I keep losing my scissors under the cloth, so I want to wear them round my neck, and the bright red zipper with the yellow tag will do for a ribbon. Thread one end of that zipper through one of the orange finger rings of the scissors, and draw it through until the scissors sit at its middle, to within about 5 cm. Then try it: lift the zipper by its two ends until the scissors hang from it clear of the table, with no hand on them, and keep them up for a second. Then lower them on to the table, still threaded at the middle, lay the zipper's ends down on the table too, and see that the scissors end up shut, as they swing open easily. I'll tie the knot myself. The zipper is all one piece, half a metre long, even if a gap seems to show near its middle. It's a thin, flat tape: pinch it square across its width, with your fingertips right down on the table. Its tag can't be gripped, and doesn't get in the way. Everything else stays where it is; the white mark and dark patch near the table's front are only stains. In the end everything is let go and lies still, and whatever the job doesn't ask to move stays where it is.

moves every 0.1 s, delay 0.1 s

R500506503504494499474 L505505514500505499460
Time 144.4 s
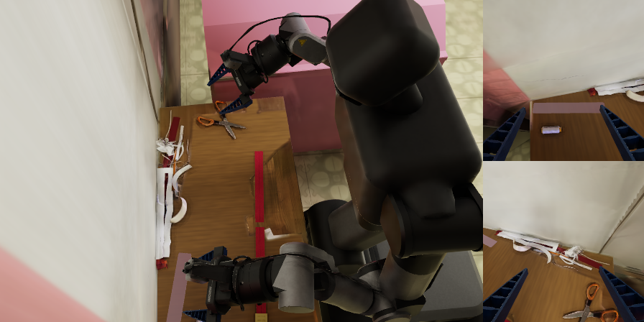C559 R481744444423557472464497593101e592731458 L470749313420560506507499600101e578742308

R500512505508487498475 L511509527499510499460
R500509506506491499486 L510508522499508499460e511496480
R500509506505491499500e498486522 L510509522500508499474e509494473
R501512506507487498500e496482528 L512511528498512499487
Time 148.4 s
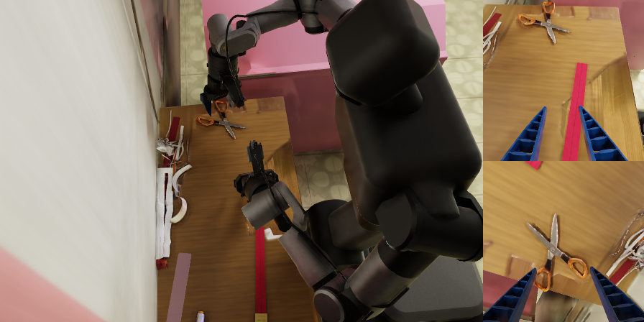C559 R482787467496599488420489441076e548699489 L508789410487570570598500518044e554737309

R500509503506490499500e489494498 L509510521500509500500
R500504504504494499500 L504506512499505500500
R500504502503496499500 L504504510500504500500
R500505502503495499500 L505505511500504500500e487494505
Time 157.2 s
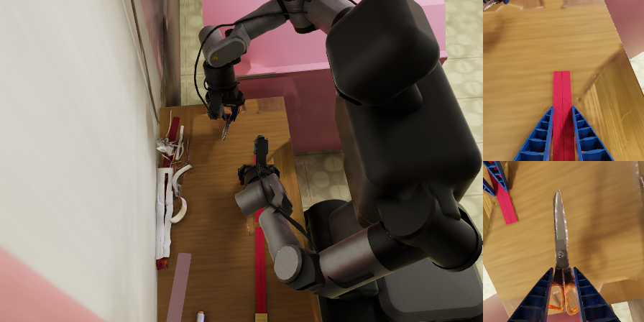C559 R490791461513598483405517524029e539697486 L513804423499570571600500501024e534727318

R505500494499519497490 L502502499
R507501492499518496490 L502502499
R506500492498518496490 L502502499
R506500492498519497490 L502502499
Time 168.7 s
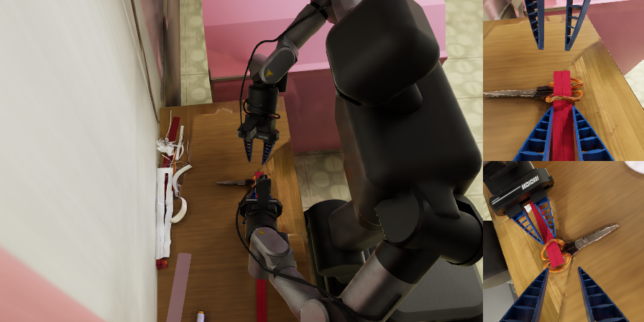C559 R511789418493578438409521537041e563699492 L513800400499550587600500501025e547729294

R504508498496486509500
R503507497496486510500
R504507498496486509500
R503507496496487508500
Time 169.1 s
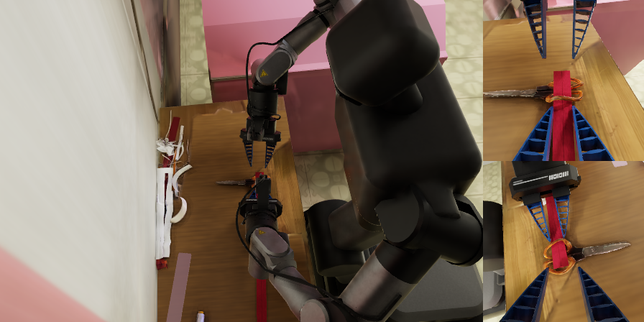C559 R513791416497574432401508513041e565704490 L513800400499550587600500501025e547729294

R501508495497489507500
R500508493498494504500
R500508492
R500507493500499501500
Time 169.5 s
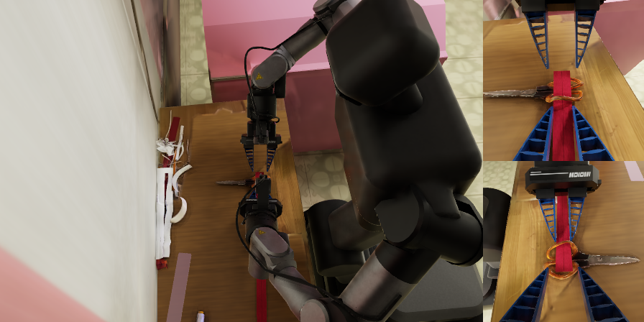C559 R514795414500571429400501500041e565709487 L513800400499550587600500501025e547729294

R499506494
R499505496
R500504497
R499504497
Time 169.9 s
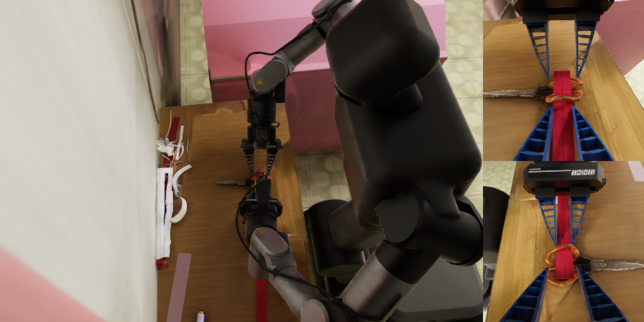C559 R514797412500571429400500500041e564711486 L513800400499550587600500501025e547729294

R499504496
R499504497
R500504498
R500502499
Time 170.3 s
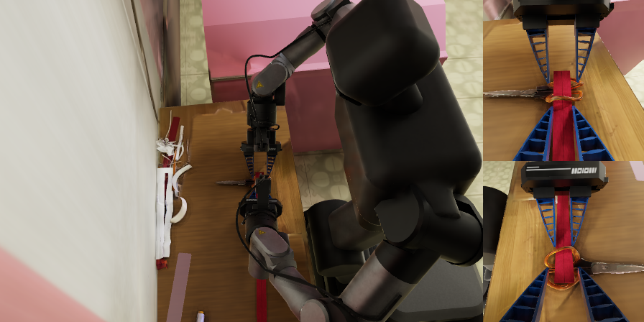C559 R514798410500571429400500500041e564712485 L513800400499550587600500501025e547729294

hold
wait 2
R499500500500500500495
R498500500500500500495
R499501500500500500494
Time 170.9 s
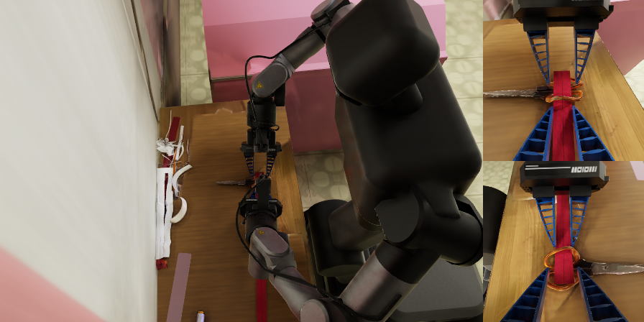C559 R514798410500571429400500500038e564712485 L513800400499550587600500501025e547729294

R500501500500500500494
R500500500500500500494
R500500501500500500494
R500500501500500500494
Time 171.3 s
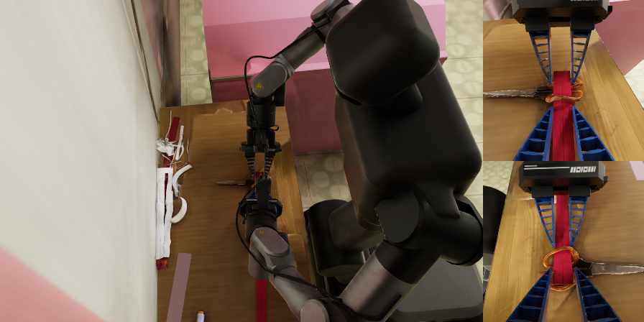C559 R514798410500571429400499500029e564713485 L513800400499550587600500501025e547729294

R500500501500500500494
R500500500500500500494
R500500500500500500495
R500500500500500500495
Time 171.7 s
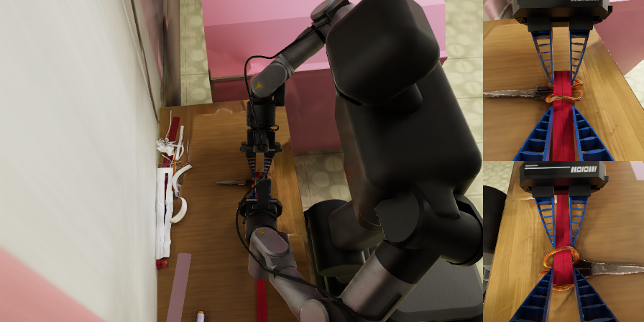C559 R514798410500571429400500499026e564713485 L513800400499550587600500501025e547729294

R500500500500500500507
L500500500500500500518
L500500500500500500518
L500500500500500500511
